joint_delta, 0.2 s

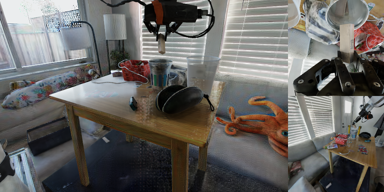R joints -11 -11 -3 -125 47 127 -83, 585 -25 209, 46 49 -74, -71 71 2, 28. Camera 105 -446 230, 62 68 -38, 73 -68 -2

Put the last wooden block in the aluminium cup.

R502467495444544546471472
